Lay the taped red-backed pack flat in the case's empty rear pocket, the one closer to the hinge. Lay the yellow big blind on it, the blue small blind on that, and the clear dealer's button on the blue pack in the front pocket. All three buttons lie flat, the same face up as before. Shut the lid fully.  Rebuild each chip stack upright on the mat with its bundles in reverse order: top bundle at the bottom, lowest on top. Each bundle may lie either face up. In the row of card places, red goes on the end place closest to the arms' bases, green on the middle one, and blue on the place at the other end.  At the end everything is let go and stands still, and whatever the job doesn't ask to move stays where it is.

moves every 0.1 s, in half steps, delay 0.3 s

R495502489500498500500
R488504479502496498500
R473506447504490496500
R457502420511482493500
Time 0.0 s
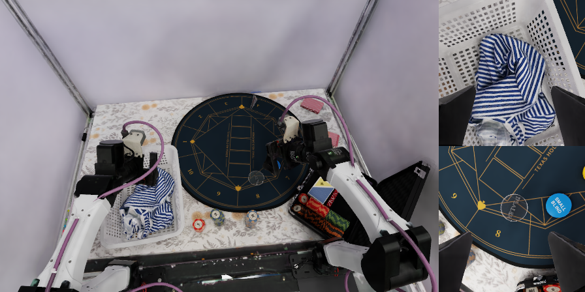C558 R538696359447568552581522554089 L429695349515570570598497482088

R440496390521470492480
R434498373525464488480
R432510369527462489479
R436518373527464489492
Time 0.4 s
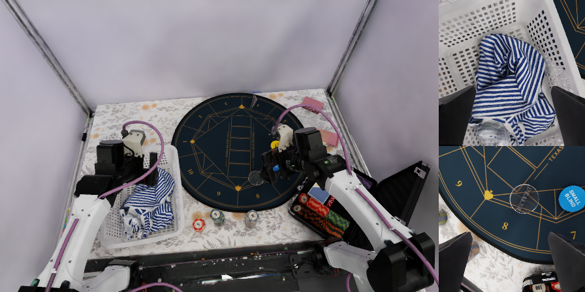C558 R533698350446569548577519561086 L429695349515570570598497482088

R451532401521474492495
R460536430518486496500
R476530476516500502500
R484520502514508505500
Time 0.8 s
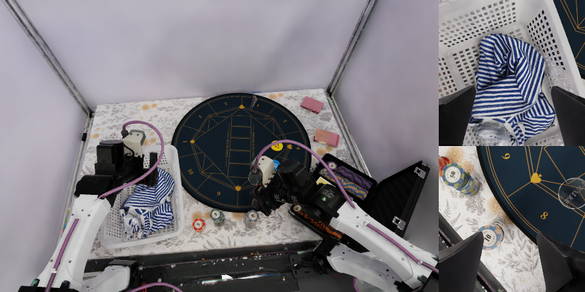C558 R521701326437567539557506582063 L429695349515570570598497482088

R488500519511510509500
R488484521509510511500
R486478517507506511500
R487480513505504511500
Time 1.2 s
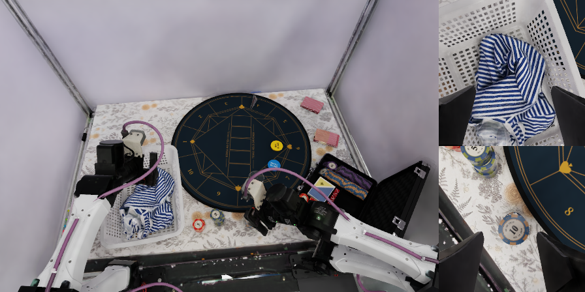C558 R519709317439570537552500586062 L429695349515570570598497482088

R489482511505504511500
R489482511505504509500
R491484509505504509500
R493488505503502506500
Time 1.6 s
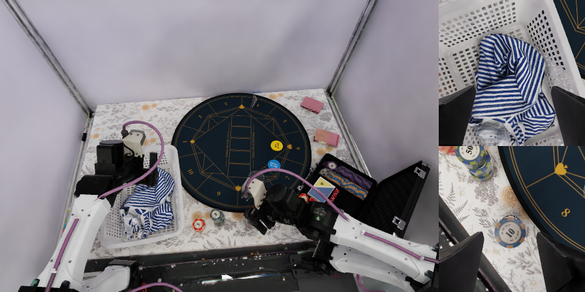C558 R518709318438568539553499585062 L429695349515570570598497482088

R496492504
hold
hold
hold
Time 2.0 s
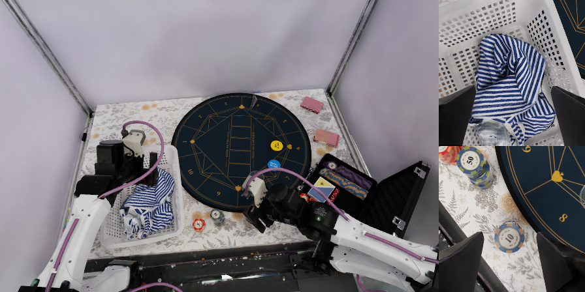C558 R517707320437565542554499584062 L429695349515570570598497482088

R502504498
R502504498
R502504498
R502504498
R502504498
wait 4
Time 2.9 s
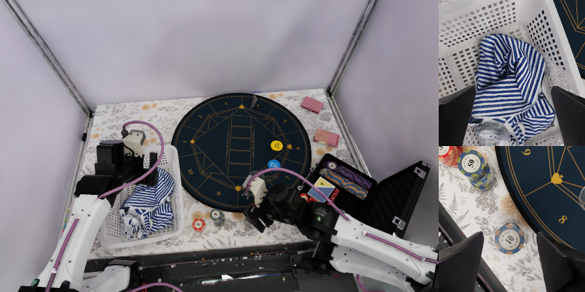C558 R517707320436564542554499584062 L429695349515570570598497482088

R498510500
R498520500
R496538500
R494546501
R491538505
R489524507
R487504509503502506500
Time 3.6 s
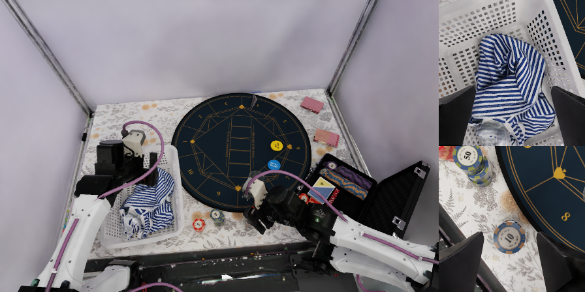C558 R518711319437566541554499584062 L429695349515570570598497482088

R487496507503502506500
R491494505
R494496503
R496498504
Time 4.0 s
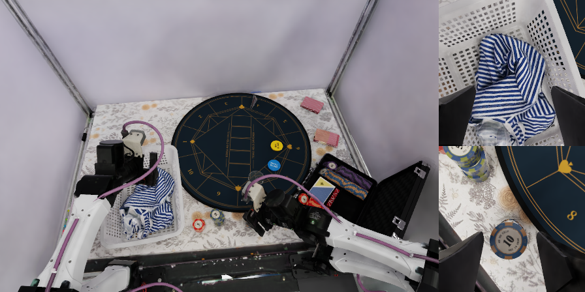C558 R518716319437566541554499584062 L429695349515570570598497482088

R496498504
R496500502
hold
hold
